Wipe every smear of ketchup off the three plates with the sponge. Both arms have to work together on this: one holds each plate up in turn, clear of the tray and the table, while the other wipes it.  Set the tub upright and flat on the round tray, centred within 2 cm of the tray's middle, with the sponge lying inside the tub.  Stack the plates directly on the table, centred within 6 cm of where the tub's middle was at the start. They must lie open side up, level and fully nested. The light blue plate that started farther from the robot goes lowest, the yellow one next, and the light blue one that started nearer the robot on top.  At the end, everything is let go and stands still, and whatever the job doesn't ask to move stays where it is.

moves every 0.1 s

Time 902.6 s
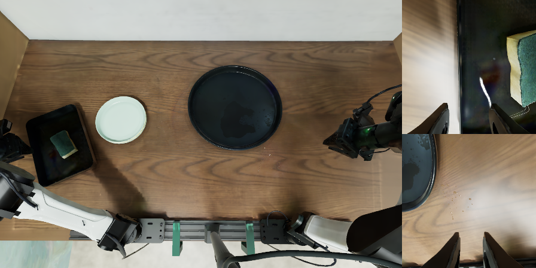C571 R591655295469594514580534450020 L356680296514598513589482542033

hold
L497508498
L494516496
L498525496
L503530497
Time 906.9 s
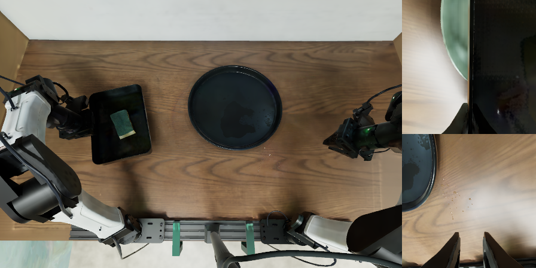C571 R591655295469594514580534450020 L413676313519598503595481524003

L537475516507499500498
L539476518508499500498
L545476520508499500498
L539476516508500500498
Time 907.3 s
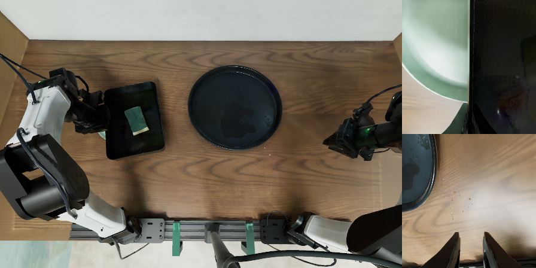C571 R591655295469594514580534450020 L422676316518598503596482522003

L538476515508499499498
L540476516508499499498
L544475518508499499498
L538475516508499499498
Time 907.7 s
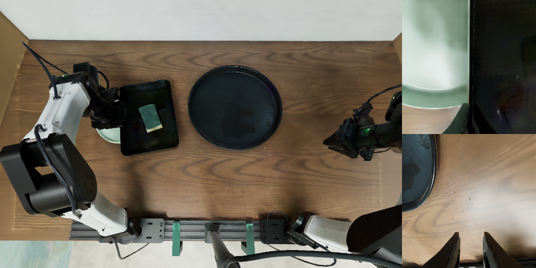C571 R591655295469594514580534450020 L435676320518598502597482519003

L537475517508499499498
L539475519508499499498
L544475522509500499498
L538475522509500498498
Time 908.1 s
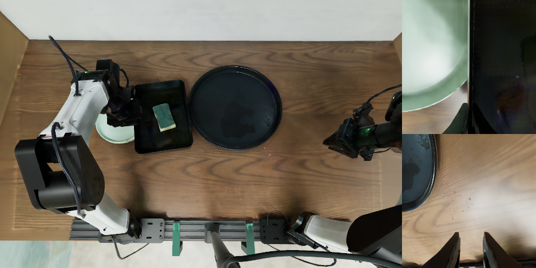C571 R591655295469594514580534450020 L447676321517599501597483516003

L537475525509499498498
L539475528509499498498
L545477529508499497498
L539479525507500497498
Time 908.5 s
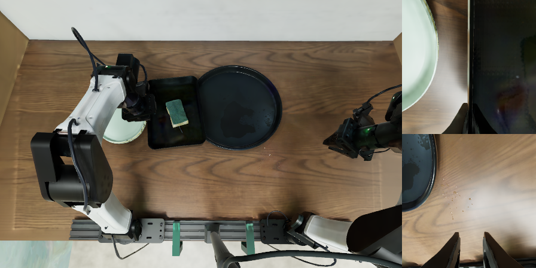C571 R591655295469594514580534450020 L457675325516599501598484513003

L539479524507500497498
L542478525508500497498
L547477527508500497498
L541476523507500496498
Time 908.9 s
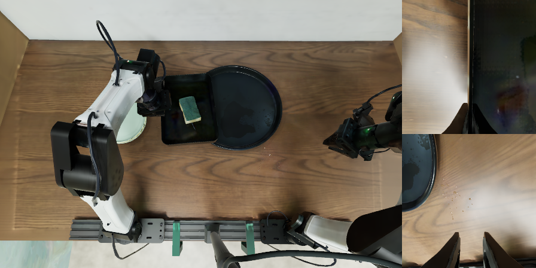C571 R591655295469594514580534450020 L468676329515599502598484510003

L540476522507500496498
L542476522506500496498
L548477524506500496498
L542477520506500496498
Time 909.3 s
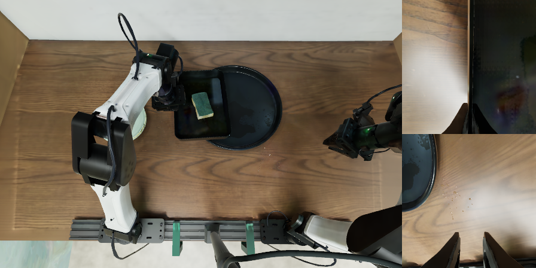C571 R591655295469594514580534450020 L477676334515599502598484508003

L543476518506500496498
L544475520506500496498
L548475524507500496498
L542475519507500496498
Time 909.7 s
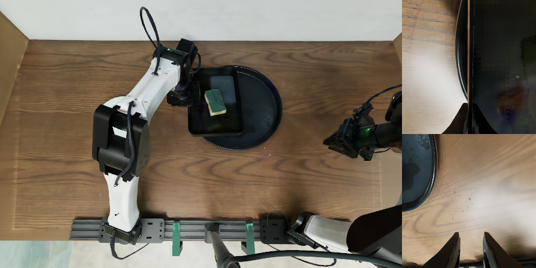C571 R591655295469594514580534450020 L489677338515599501599485506003

L542476517506501496498
L544476519506501496498
L549478522507501496498
L542477517507501496498
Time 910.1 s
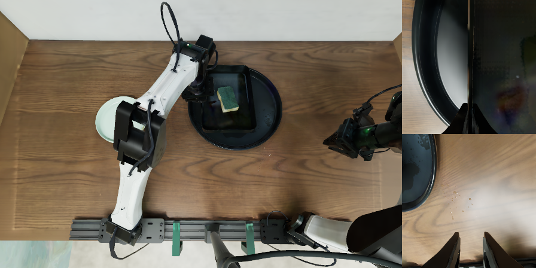C571 R591655295469594514580534450020 L502678342515599500599485502003

L533490512506500495498
L525499511507499495498
L522506510506499496498
L517505506504498497498
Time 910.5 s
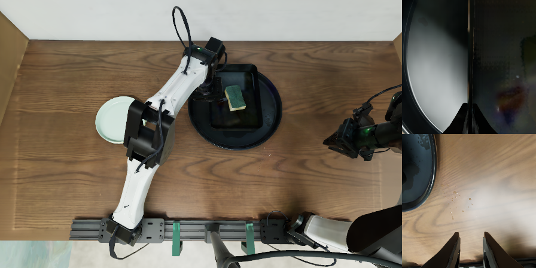C571 R591655295469594514580534450020 L507682345517598504599483501003

L513507500
L512505500502499497498
L511501500503500497498
L510498501503500497498
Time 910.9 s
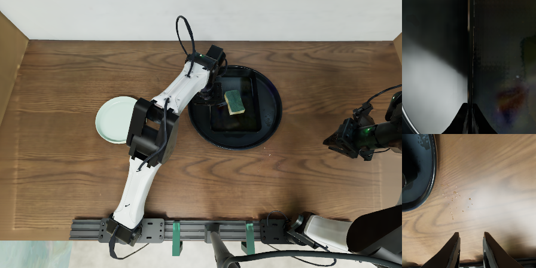C571 R591655295469594514580534450020 L508690345516599503599484501003

L510494501503500497498
L511493502504500497498
L510494501503500497498
L509495499502499498498
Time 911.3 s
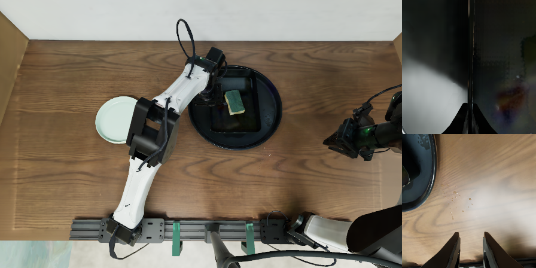C571 R591655295469594514580534450020 L508692346517598504599483501003

L509497498
L509497498
L508496497
L508495497
L508496497
L508496497
L508496497
L508496497
L508496497
L508496497
L508496497501499498538
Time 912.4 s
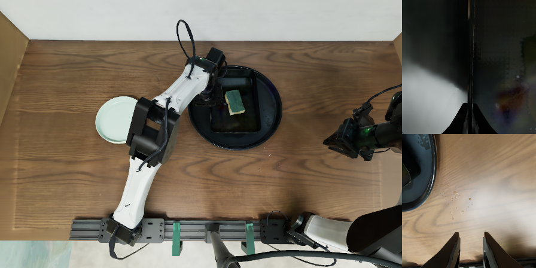C571 R591655295469594514580534450020 L509693346518598505598482501010

L508495497501499498538
L506494496500500499523
L504492498
L503492499
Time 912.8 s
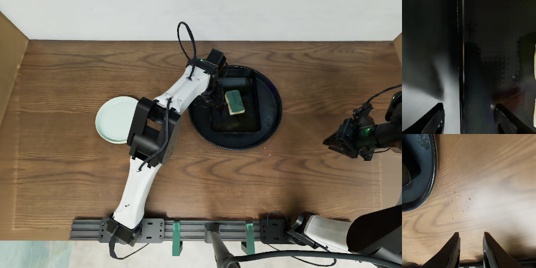C571 R591655295469594514580534450020 L510694346519598505598481501040

L502492499
L502492499
L502480499
L502468499
L503447501
L507427508506500499500
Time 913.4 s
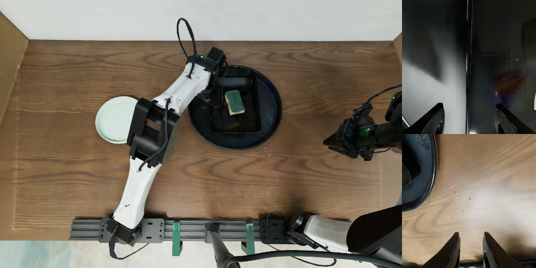C571 R591655295469594514580534450020 L509688343517599500599483502040

L501421506513495501520
L493424500519491504520
L479440486519488507510
L469452481519488508500
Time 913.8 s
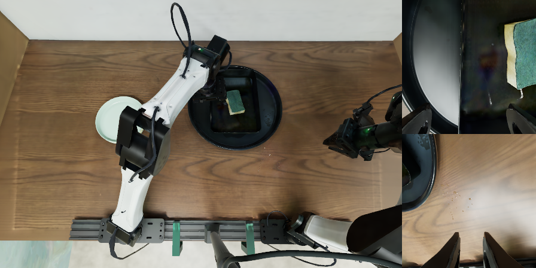C571 R591655295469594514580534450020 L508674342516598510598483505060

L461465477517487509500
L467476484512489509500
L468479484512490509500
L467479483514490508500
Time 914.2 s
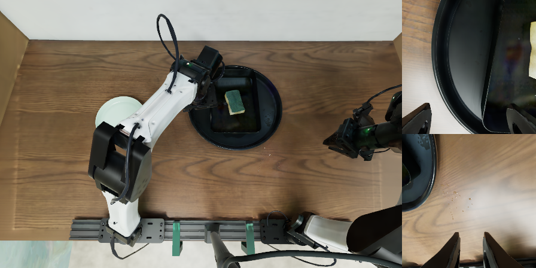C571 R591655295469594514580534450020 L498670334507597522598489514060

L461476476515489509500
L470473484514491507500
L469473485514491507500
L467477483515490508500
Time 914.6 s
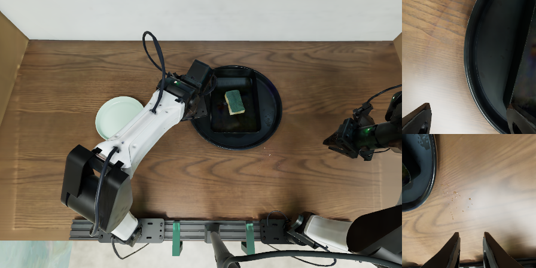C571 R591655295469594514580534450020 L489667326500595532598493520060

L460478476515489509500
L470477485514491507500
L469477486514490507500
L466479483514489508500
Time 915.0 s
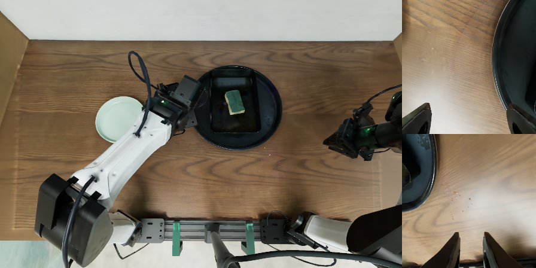C571 R591655295469594514580534450020 L481664320494592539596495526060

L460480476515488509500
L468479485514490507500
L468479486515490508500
L465481483515490509500
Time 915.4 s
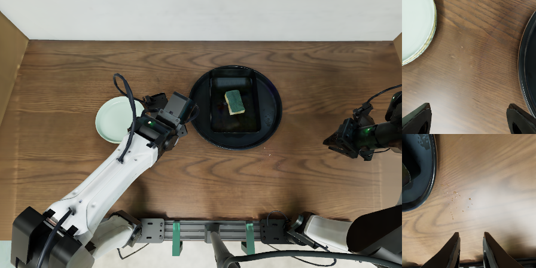C571 R591655295469594514580534450020 L472662313485587546594498534060

L459481477515489509500
L468479485514490507500
L468480485514490507500
L467484483513490508500
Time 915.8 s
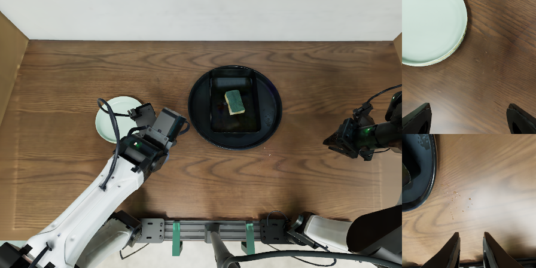C571 R591655295469594514580534450020 L462660305476581554591499541060

L466484481512490509500
L470483484512491508500
L474485487510492507500
L477487489508493507500
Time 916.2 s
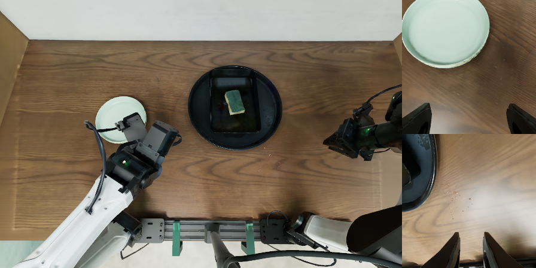C571 R591655295469594514580534450020 L455658300470575558588499547060

L479488490507494507500
L481489491507494506500
L483489492507495506500
L484489492507495505500
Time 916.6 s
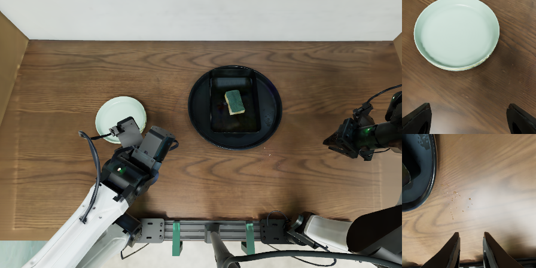C571 R591655295469594514580534450020 L452657298466573560587499549060

L484490492506495505500
L484490492506495505500
L486490494505496505500
L488491495504497505500
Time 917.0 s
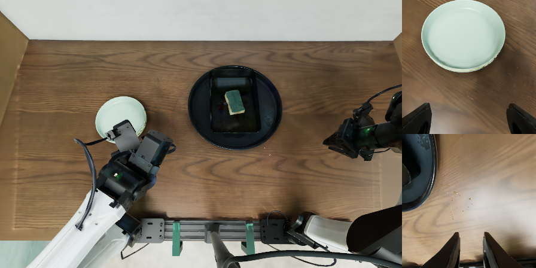C571 R591655295469594514580534450020 L450656297465571561586499551060

L490492497504497505500
L491492497504497505500
L491492497503497504500
L491492497503497504500
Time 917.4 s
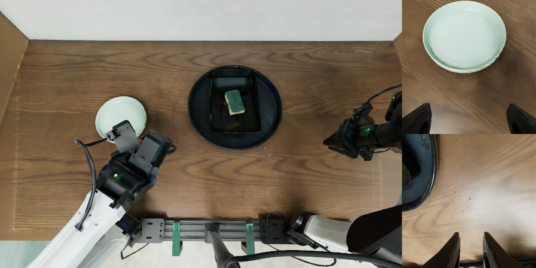C571 R591655295469594514580534450020 L449656297464570561586500551060

L492492497503498504500
L492492498504498504500
L492492498504498504500
L492492498503498504500
L492491498504498504500
L492491498504498504500
L492491498504498504500
L492491498504498504500
L492491498504498504500
L493493498503498503500
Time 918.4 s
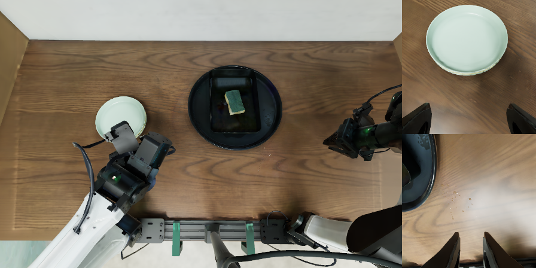C571 R591655295469594514580534450020 L448655296462568562585500552060

L495496499501498502500
L497498500
L499499500
hold
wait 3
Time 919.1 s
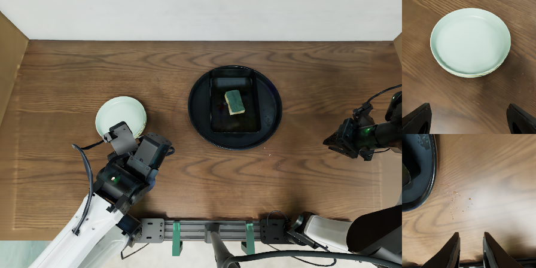C571 R591655295469594514580534450020 L447655296461568562585501553060

hold
hold
hold
L500498501
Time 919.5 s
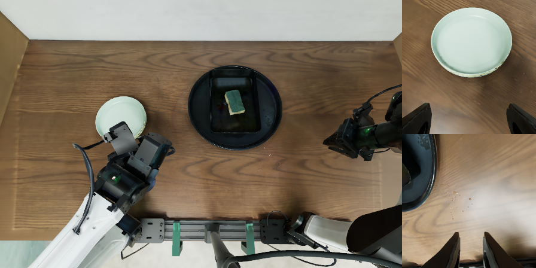C571 R591655295469594514580534450020 L447655296460568562585501553060

L500498501
L500498501
L500498501
L500498501
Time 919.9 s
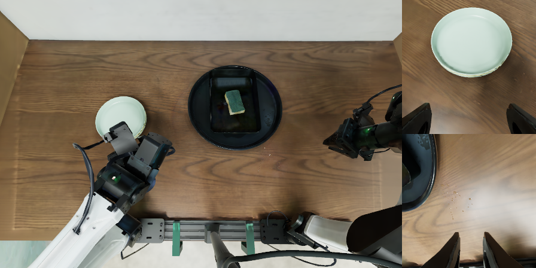C571 R591655295469594514580534450020 L447655296460568562585501553060

done
